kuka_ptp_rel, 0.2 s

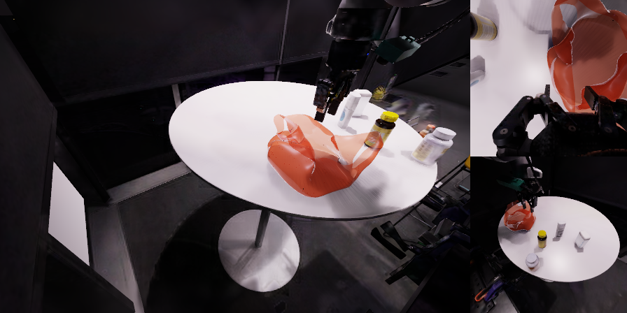R joints 3 16 6 -128 0 142 1, 538 78 122, -1 0 -100, -14 99 0, 61. Camera 294 520 332, 65 -44 -62, -54 -84 3

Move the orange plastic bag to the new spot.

PTP_REL {A1 0.11, A2 1.47, A3 -0.12, A4 0.01, A5 -0.20, A6 1.44, A7 0.13}
GRIP(60.4)
